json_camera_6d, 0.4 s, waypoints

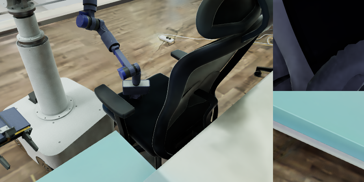R -333 186 618, 73 66 -17, -48 31 -82, 82. L -5 36 1294, -2 53 85, 100 -2 4, 65. Camera 1353, 0 -77 -64
{"right": {"position": [-0.333, 0.186, 0.618], "rotation": [0.490, -0.679, -0.547, -0.481, 0.312, -0.819], "gripper": 0.082}, "left": {"position": [-0.005, 0.036, 1.294], "rotation": [-0.039, -0.849, 0.526, 0.999, -0.023, 0.037], "gripper": 0.065}}

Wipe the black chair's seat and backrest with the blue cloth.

{"right": {"position": [-0.333, 0.187, 0.619], "rotation": [0.491, -0.678, -0.547, -0.481, 0.313, -0.819], "gripper": 0.082}, "left": {"position": [-0.003, 0.038, 1.290], "rotation": [-0.018, -0.850, 0.526, 1.000, -0.009, 0.020], "gripper": 0.062}}
